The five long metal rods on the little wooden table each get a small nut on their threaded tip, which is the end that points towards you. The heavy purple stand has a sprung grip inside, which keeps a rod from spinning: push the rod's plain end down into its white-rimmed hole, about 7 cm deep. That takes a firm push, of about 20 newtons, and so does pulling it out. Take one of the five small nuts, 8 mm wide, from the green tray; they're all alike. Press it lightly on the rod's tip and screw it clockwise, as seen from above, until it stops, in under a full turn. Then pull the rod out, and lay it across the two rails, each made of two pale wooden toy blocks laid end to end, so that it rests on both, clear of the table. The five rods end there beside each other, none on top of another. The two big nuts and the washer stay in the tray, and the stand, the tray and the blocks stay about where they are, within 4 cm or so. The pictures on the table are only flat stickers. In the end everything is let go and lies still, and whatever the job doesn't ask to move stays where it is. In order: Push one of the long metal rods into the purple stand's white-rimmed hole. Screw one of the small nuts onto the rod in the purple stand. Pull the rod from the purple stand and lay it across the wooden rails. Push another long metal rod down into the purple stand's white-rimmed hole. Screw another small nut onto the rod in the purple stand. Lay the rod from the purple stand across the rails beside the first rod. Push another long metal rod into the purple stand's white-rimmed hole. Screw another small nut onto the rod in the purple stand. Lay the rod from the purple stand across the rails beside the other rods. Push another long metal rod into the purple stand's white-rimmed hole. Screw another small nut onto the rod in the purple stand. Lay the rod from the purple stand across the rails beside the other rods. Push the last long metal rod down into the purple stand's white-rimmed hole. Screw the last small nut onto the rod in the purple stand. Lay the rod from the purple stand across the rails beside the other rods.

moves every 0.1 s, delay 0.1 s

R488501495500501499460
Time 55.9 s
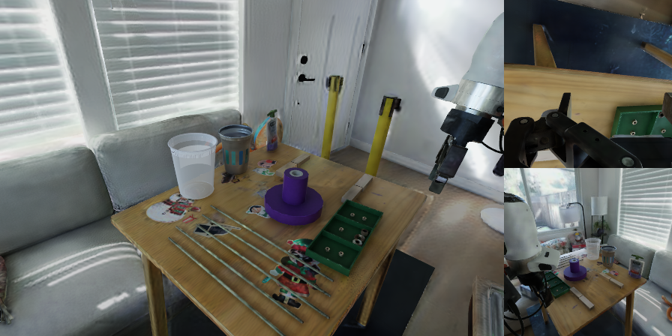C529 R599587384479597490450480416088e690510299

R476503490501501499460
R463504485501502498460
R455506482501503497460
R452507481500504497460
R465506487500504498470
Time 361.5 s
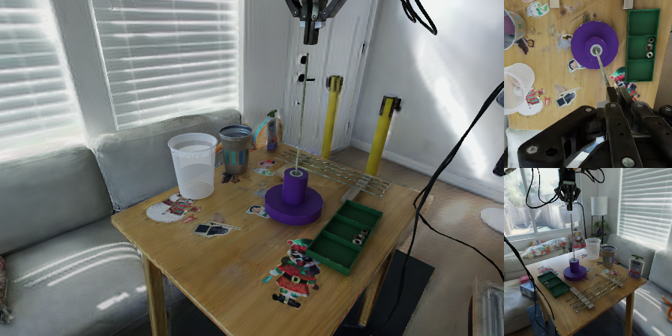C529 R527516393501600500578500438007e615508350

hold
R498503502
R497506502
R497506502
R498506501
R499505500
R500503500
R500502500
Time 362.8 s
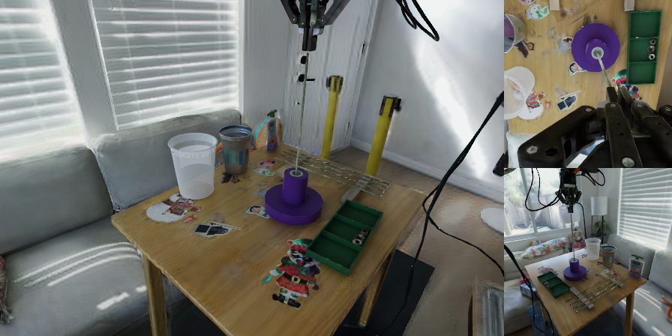C529 R527519394501600501578499437007e617506350

R499501500
R499501500
R500501499
R500501499
R500501499
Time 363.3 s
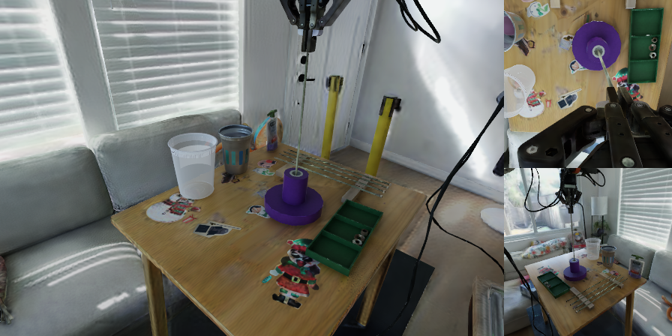C529 R526519394500600500578500437007e618506349

R500502500
R499502500
R499502500
R499503500
R499504500
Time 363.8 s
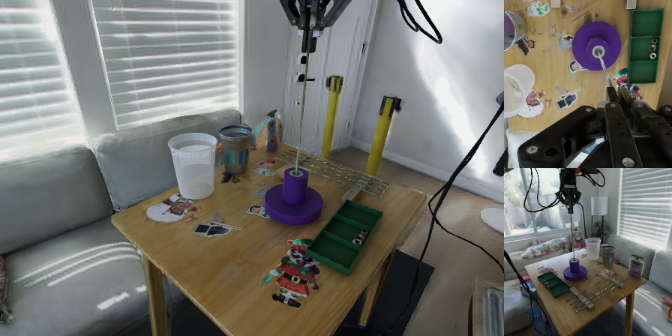C529 R526519394500600500578500438007e619505349

R499504500
R499503500
R499503500
R499503500
R499503500
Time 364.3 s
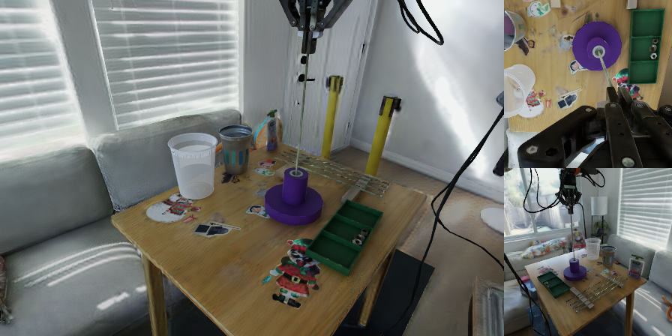C529 R526520394500600500578500438007e619505349

R499503500
R499503500
R499503500
R499503500
R499503500
R499503500
R499503500
R499503500
R499503500
R499503500499523500493
R499503500499546500493
R499503500499565500493
R499503500500574499493
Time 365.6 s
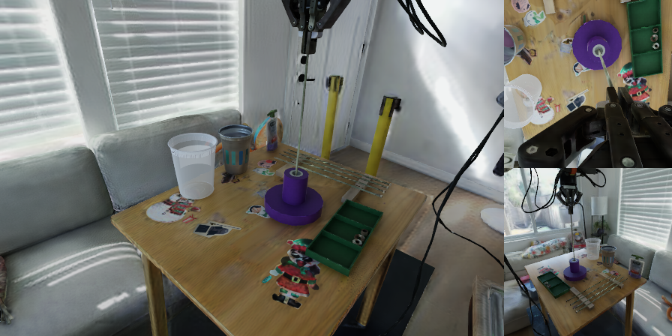C529 R526520394499600499561500421007e620505348

R499503500500578499493
R499503500501580499493
R499502500501581499493
R499503500501581499493
R499503500500581499493
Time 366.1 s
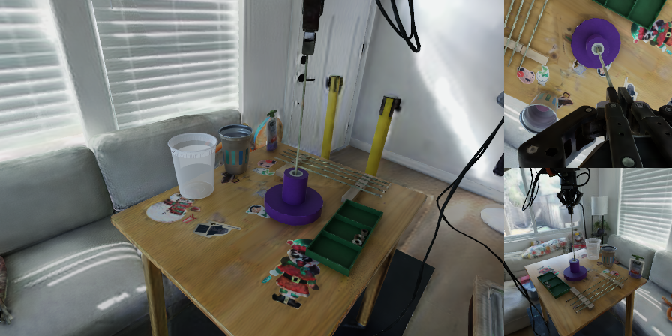C529 R526520393499600499461499408007e620504347

R500503501500581499493
R500503501500581499493
R500503500500581498493
R501503499500582498493
R501503500500582498493
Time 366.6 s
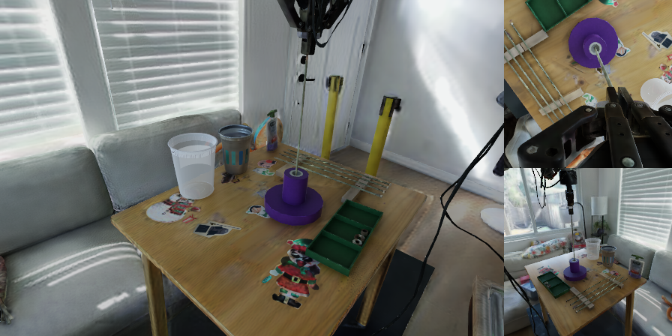C529 R526520394498600499404498473007e620503346

R501503500500582498493
R501503500499582498493e499502503
R502503499499583498493e499502503
R502503500499583498493
R502503501499585498493
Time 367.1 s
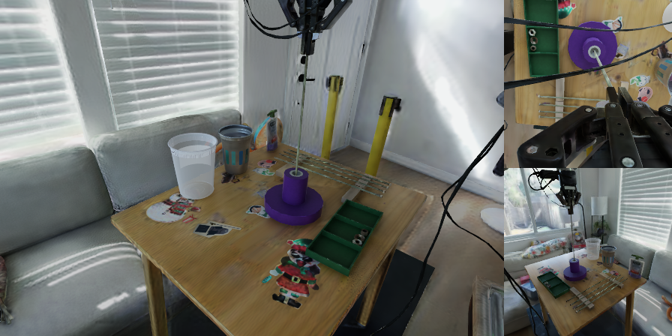C529 R526520393498600499430499572007e620503345

R502503501500585498493
R502503501500563498493
R502503500500540498493
R502503500500522498493
R502503500500512498493
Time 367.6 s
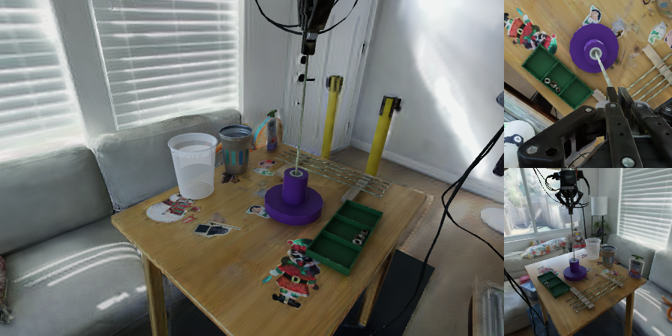C529 R526520394498600500489500599007e620503345

R502503499500507498493
R501503499500505498493
R501503499500505498493
R501503499500504498493
R502503499500504498493
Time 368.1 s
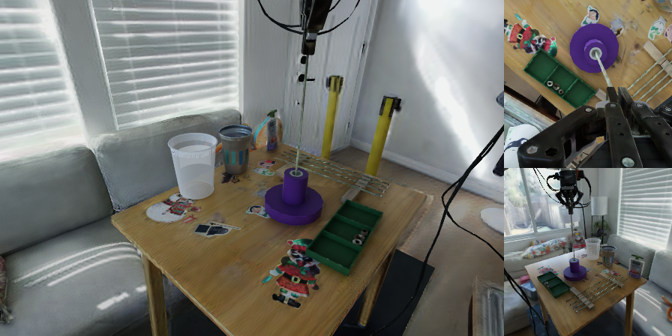C529 R526520394498600500494500600007e620503345

R502503499500504498493
R502503499500504498493
R502503499500504498493
R502503499500504498493
R502502499500504498521
R502501499500504498521
R502501499500504498520
R501496499500503499509
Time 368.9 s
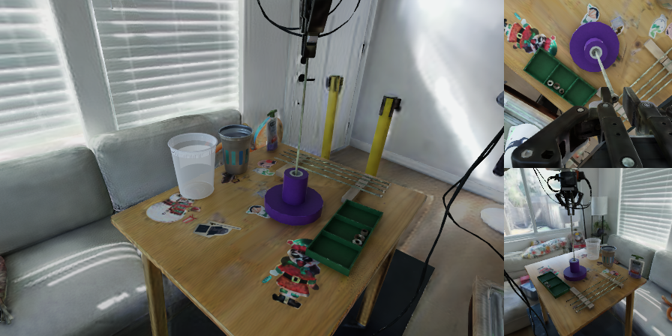C529 R526522394499600499495501600023e620503345

R501487499499501503500
R502479500498499507500
R506479505495496513500
R511481510493494519500
R517486515493492522500
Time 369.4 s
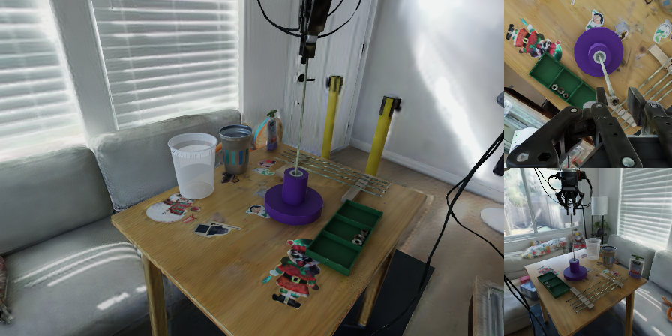C529 R525521394493600494494505600028e622503345

R521492515494491522500
R519500509495491522500
R516507504495491522500
R511516498494490522500
R507522494494490522500
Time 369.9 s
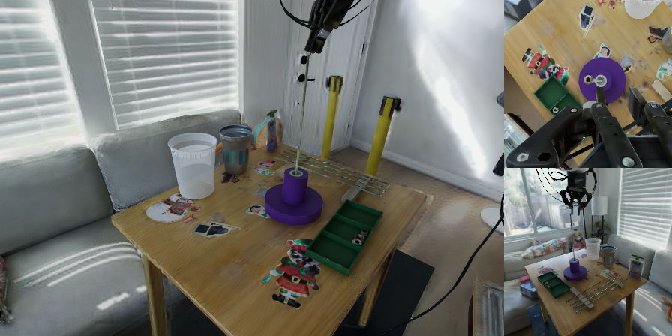C529 R529521400466592479481515597028e633498337

R505525492494490523500e510494462
R503525491495490523500e505496467
R503525492495490523500
R501525492495490523500
R499525491495490523500
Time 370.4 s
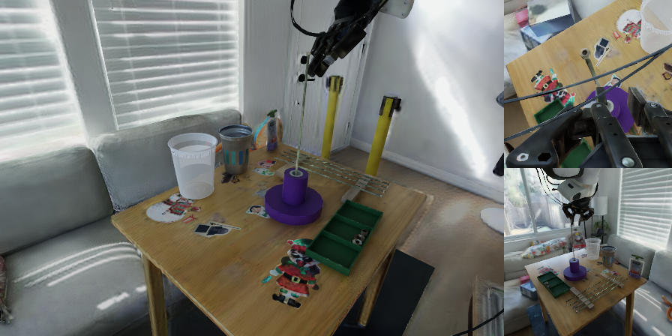C529 R531533400443572462464520591028e637496329

R497523491495489523500
R497522492494489524500
R497520493494489524500
R496519494493488525500e498503522
R496519494493487525500
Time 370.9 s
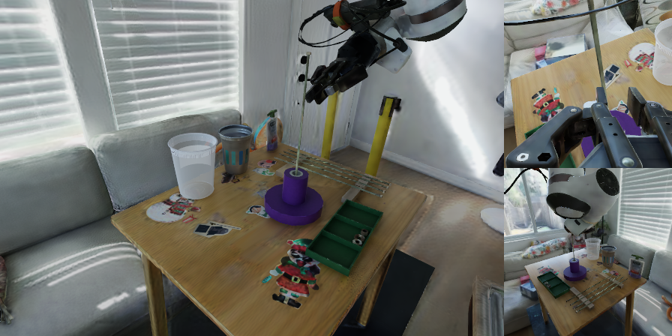C529 R531544399430552451452517586028e638496330

R496518494492486526500
R496516494492486526500
R494515493491486526500
R493513493491486526500
R493505494494488520500
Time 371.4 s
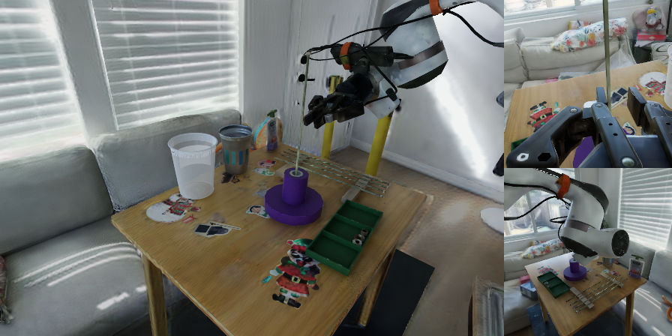C529 R532556397425526439439511579028e638498341

R490500493495490517500
R488494491497491515500
R487490489498491513500
R489488490499492511500e503508521
R490488491499493509500e503508519
